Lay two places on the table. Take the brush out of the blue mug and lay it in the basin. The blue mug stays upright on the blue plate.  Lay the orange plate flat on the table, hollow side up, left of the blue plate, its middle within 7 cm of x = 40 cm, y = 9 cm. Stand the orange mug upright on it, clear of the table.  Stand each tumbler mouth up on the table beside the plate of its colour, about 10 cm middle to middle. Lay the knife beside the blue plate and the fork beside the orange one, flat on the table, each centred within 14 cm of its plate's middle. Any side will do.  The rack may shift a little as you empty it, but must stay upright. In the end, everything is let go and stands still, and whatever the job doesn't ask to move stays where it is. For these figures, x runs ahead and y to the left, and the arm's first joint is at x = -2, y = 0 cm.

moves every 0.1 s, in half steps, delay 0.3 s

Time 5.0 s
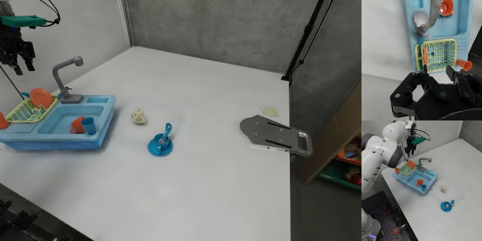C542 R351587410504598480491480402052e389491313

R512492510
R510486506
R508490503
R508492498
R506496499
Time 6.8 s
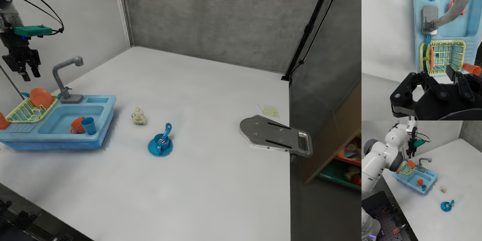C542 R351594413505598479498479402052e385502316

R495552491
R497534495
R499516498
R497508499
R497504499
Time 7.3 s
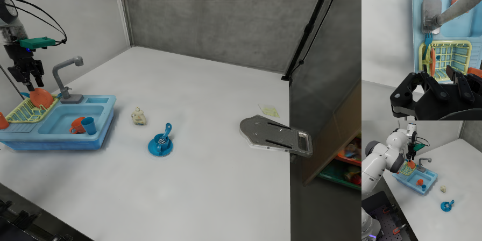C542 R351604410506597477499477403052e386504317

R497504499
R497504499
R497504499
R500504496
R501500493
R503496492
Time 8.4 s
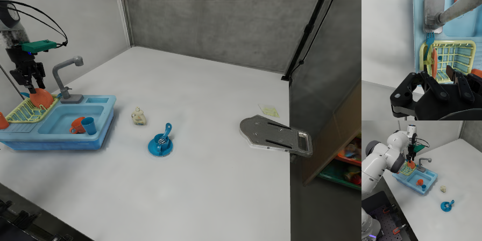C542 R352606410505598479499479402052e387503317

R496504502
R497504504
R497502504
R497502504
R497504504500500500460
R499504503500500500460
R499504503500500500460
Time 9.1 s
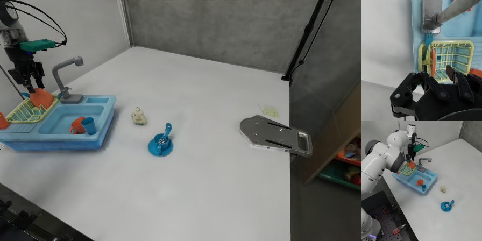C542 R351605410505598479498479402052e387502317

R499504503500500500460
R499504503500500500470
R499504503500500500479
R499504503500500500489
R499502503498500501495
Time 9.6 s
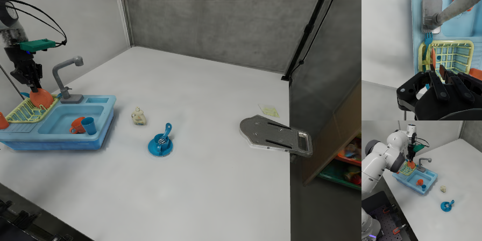C542 R351605410505598479499479402016e387502317

R498500501498500501495
R498496501498500501495
R498484496
R498474492
R498460483
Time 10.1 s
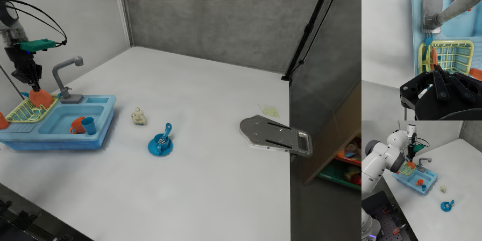C542 R351605410505598479498479402005e387502317

R502448477
R504428464507510492495
R507412452514520484495
R517400436531540469496
R530394422545554455496
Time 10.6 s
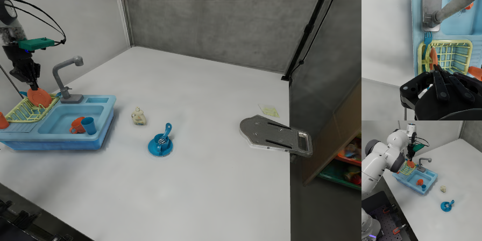C542 R350603410504598479498479402005e387500316

R559414392554568443496
R587438362556574438500
R585470363539556453500
R596502339537556454500
R584504377528542468498
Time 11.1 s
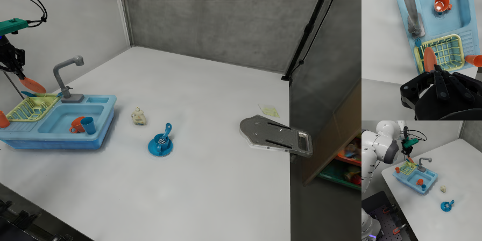C542 R349588406519598499467505406002e387480308

R591500378537550463498
R571486410531540473498
R580486392543550465498
R585488376550562457498
R576484394542550463498
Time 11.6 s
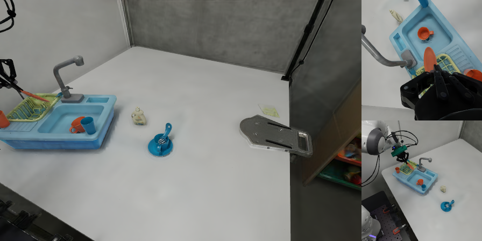C542 R360591386546589508444536425002e381464295

R581490381545556457498
R591490373552564451498
R608498363553566449498
R609510357550562452498
R617528367537544466498
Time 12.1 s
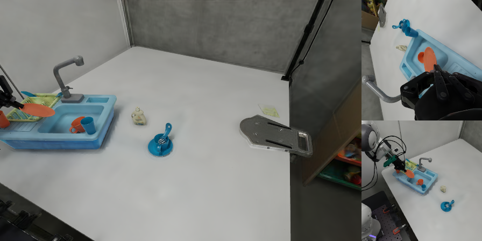C542 R371594367568573510436565459002e375461290

R623538380524530477498
R635550403512516485498
R639558425507508492498
R633572462505506497498
R629582489
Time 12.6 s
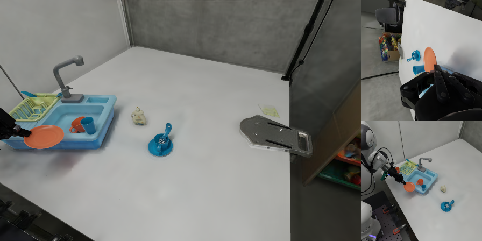C542 R389601343584554501447584496002e370463291

R603590509
R578596517
R545598518
R522598518
R513582516
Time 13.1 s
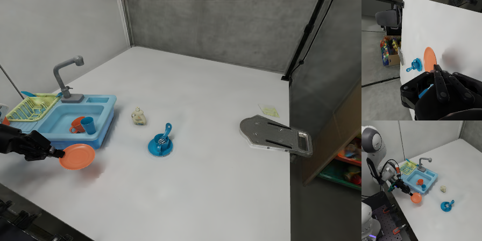C542 R411617337585552501448585499002e374469298

R510568515
R512542514
R513522516
R513506516
R512496514
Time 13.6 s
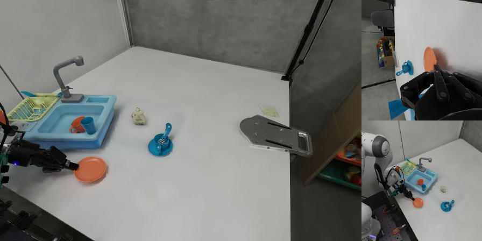C542 R414633337585552500448585499002e373482307

R513492513
R513492512
R513492509
R513492507
R509494504
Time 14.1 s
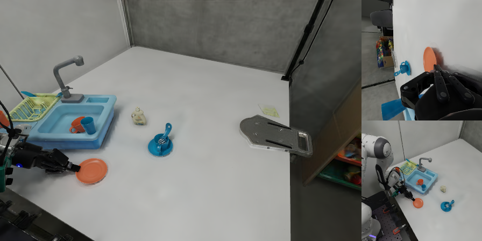C542 R414636338585552500448585499002e372486308

R505496502
hold
hold
hold
hold
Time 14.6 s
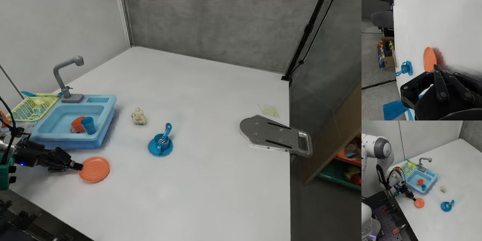C542 R416635339586551500449586500002e373486308

hold
hold
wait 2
R499498498498500501516
R499498498498500501516
R499498498498500501515
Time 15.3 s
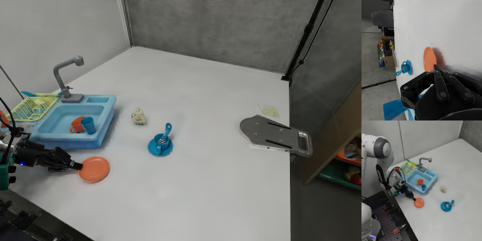C542 R415635339586551500449586500002e372486308

R499498498500500500505
R495496498
R490494498
R477478498
R465462497
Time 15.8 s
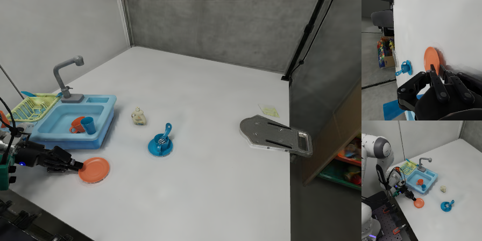C542 R415635339586551500449586500018e372485308

R453426497
R449392492
R453358495497504504500
R455338496497504508500
R445338512502512526540
R434346524504518543540
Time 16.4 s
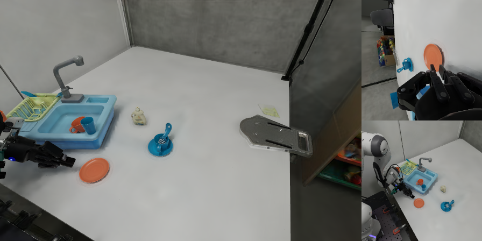C542 R409629341585553502447585501018e371480304

R407368542508526565540
R385390556512530581536
R368410562516532588527
R356426561516532590518
R346444560515528582509
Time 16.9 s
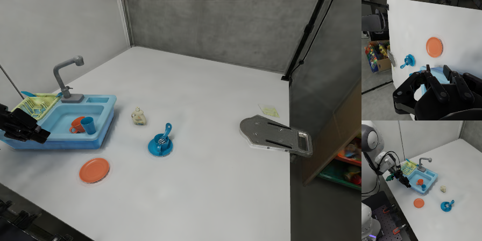C542 R393605348570571497430570511043e378460290

R339456559512526572500
R336478556510520560500
R332494558507516550500
R357524550504512538500
R379552545500510531500
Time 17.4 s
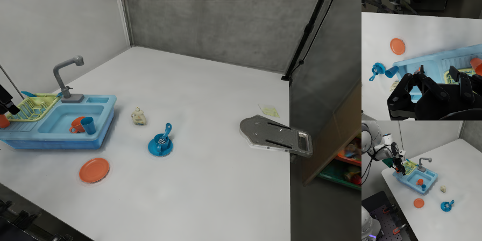C542 R365592361523597498408523533066e386451280

R423564534497508521500
R452564524496508513500
R471546517496508509500
R479526513496506506500
R484510513497506504500
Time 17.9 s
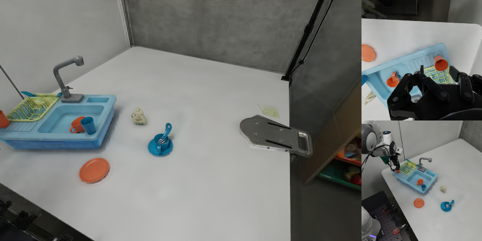C542 R344595368503600502408502538066e385454285

R488504511497506504500
R488502508497504504500
R489504505497504504500
R490506503496504502500
R492506502
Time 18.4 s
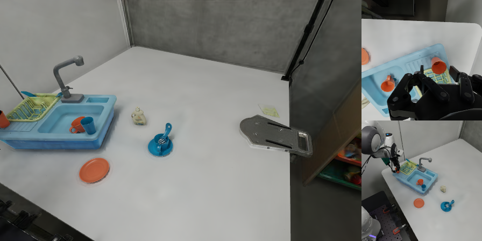C542 R342599369501600501408501539066e385457289

R496504500
hold
R503498496
R503496496
R504496498
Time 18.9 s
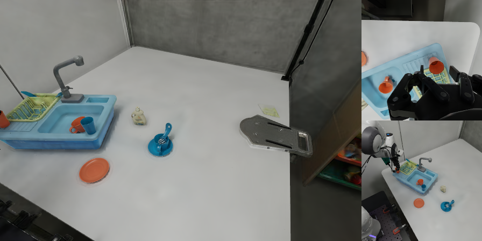C542 R340600370500600501409499541066e385458290

R504496498
R504498498
R503498496
hold
hold
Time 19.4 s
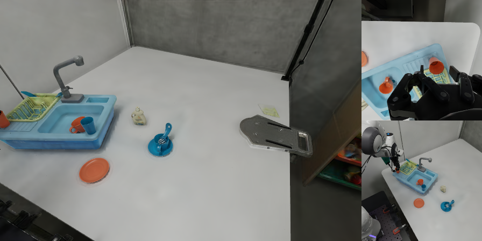C542 R340600370500600500409500541066e385459291

hold
R500500500
R499504503
R498520505
R496536509
R496554509
R495568512
R496560518
R495550521
R495532521506498499500
R495520521506498499500
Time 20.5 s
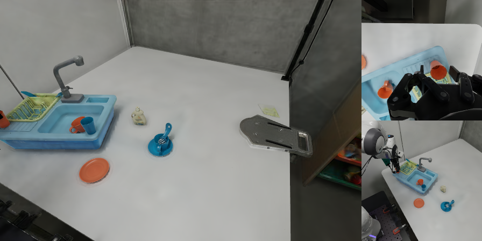C542 R340605368500600497409501541066e385461293

R497512520506498499500
R497510520508498498500
R497510517508498498500
R496512515506498499500
R496512511
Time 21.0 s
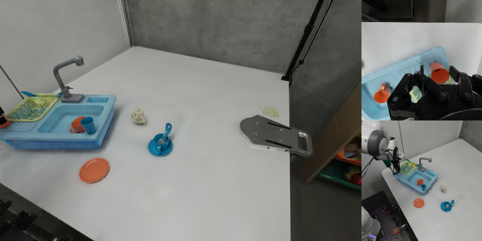C542 R340609369500600497409501541066e384464296

R497508508
R501504506
R502502504
hold
hold
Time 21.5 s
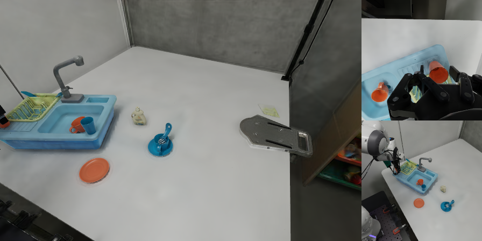C542 R340610370500600499409500541066e383465296

hold
hold
R499498498500500500460
R499500498500500500460
R499498498500500500460
R499498498500500500460
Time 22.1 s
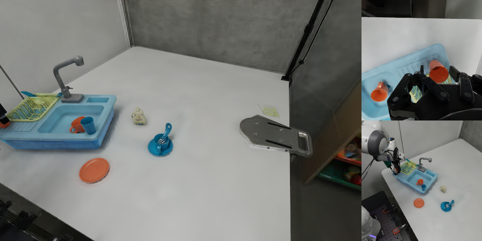C542 R340611371500600500409500541065e383465297

R499488498500500500460
R499476498500500500460
R508448494500500500460
R516420487500500500460
R551410463
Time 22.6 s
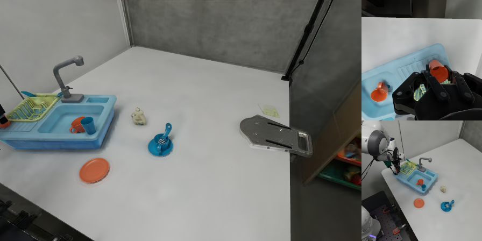C542 R340611371500600500409500541041e383464296

R584408440
R625436410
R650466388495498498490
R656498379
R652520379
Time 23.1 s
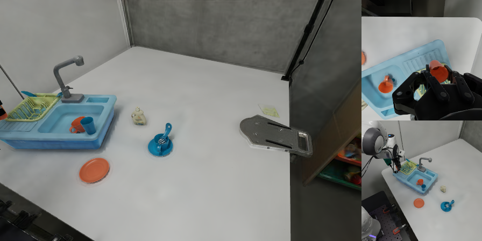C542 R345601371500600502409499542041e386459291

R645540384
R642550390
R635564398
R629576406
R613588418501494502490
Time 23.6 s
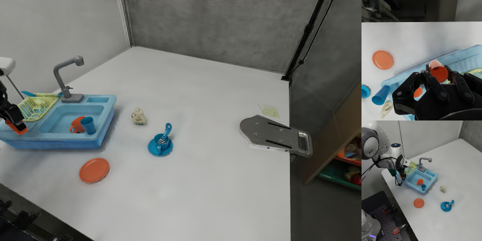C542 R372604354501600500410501543041e395452282

R596602429499494503490
R567608451500494504490
R544610467499494503490
R520594483499494503490
R505580497500494500490
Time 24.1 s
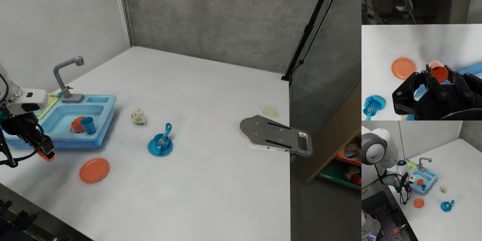C542 R395619339501600500410501543041e401455286

R502554508
R503536510
R505518509
R506508508
R507502505
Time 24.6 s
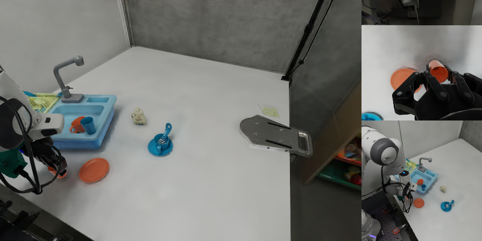C542 R399634334500600500409500542041e402466298

R506502504
R505502502
R505502502
R505502502
hold
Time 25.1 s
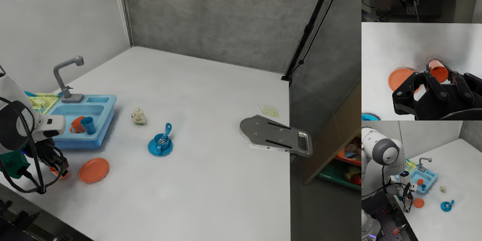C542 R399636335500600500409500541041e401468300

hold
hold
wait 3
R500498500500500500522
R500498500500500500522
R500486500500500500522
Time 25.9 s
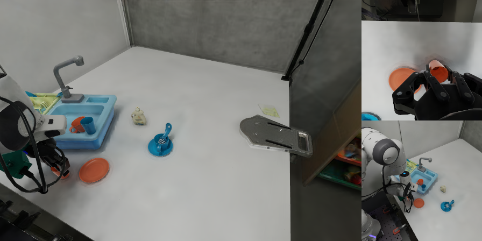C542 R399636335500600500409500541041e401468300

R500474500500500500516
R498438501500502500506
R498404501
R482372509497506499481
R471354514497508499481
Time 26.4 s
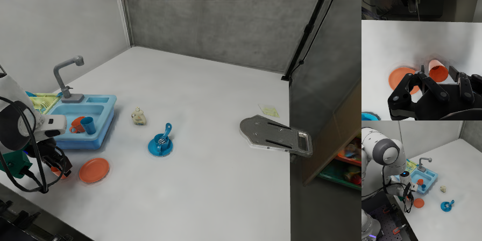C542 R399636336500600501408500540063e401467299

R450354539498514496482
R435366558499518494490
R426386580501522493500
R422404602501526493500
R423422622501530493500
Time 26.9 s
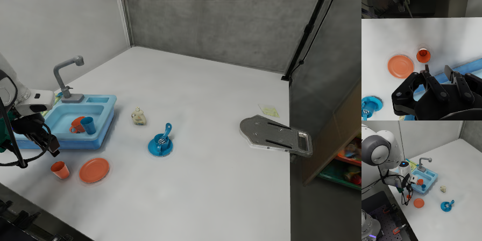C542 R393618345499600503410498544044e402456287

R427436635501532493500
R433450646500540491500
R437466655502550490500
R446484664506574486500
R454496671511592481500
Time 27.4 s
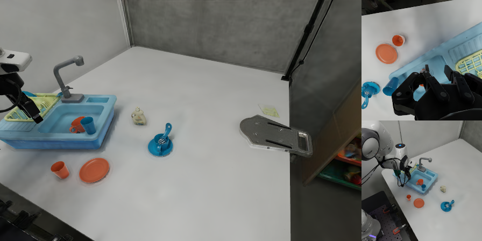C542 R379600366504600507417499556044e394453283

R464512673515608477500
R471522674518616473500
R487544652516602474500
R501560631515588477500
R515564591509560482500
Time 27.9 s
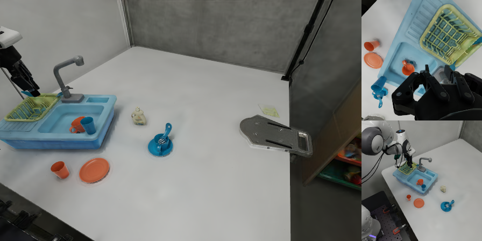C542 R368595395514599509454499589044e384463294

R522558561505538488500
R519536533503522492500
R515514517499514494500
R510498506500510496500
R507492501498510496500
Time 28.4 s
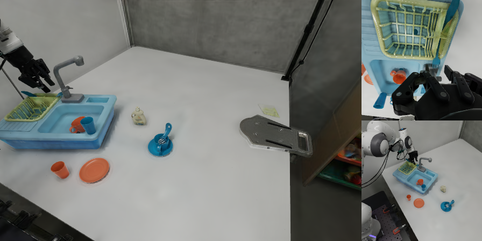C542 R367604413527596508493494600044e374481306

R509492495498508496500
R510494493498508496500
R508496494498506496500
R504498496
R504498498
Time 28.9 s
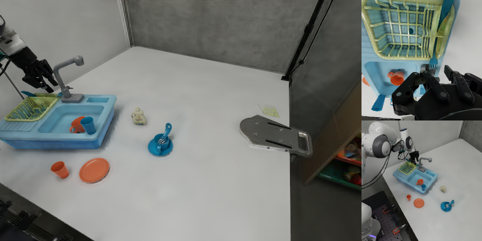C542 R368605415528596508496493600044e373484308

hold
hold
hold
hold
R500508500
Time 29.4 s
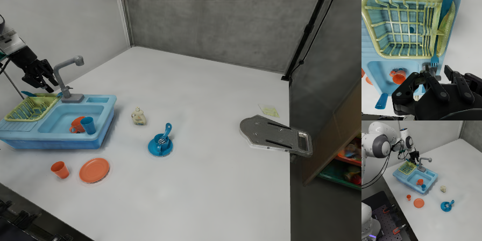C542 R369605414530595506498494600044e373484308

R500514500500502500500
R504532503
R505546506500504500500
R507552510501504502500
R509552513
R510540515
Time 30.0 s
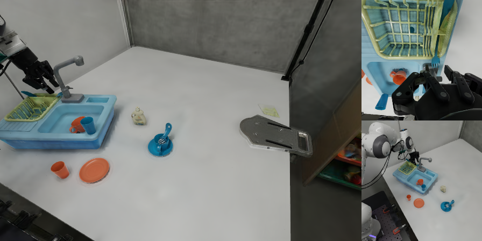C542 R369607414530595506499494600044e373485308

R509526518
R505514518
R502506517504500504500
R501504515504500504500
R502504513
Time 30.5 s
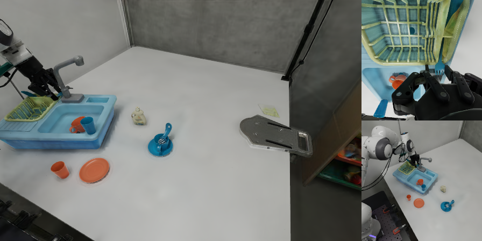C542 R370614413531595504501496600044e373490310

R502506513
R503506510
R501506506
R497504504
R496504500
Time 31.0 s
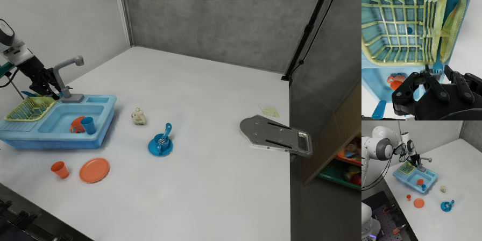C542 R370614415531595505501495600044e373491311

R495504498
R495504498
R495504498
R495504498
R495504498
R496504497
R496504497
R496504497
R496504497500500500460
R497504499500500500460
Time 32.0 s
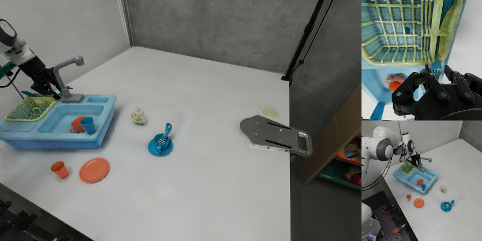C542 R371614416530595506501494600044e374491311

R499504498500500500460
R501504497499500498469
R503506496499500498477
R503506496499500498477
R504500496499500498477
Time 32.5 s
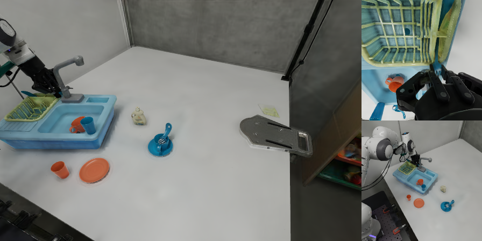C542 R370614416529595506501493600023e374491311

R504494496
R504470496
R506448495
R506412495
R506376495
R504346482496492500490
R499330467493486504490
R492336426486466512490
R490352386480448517490
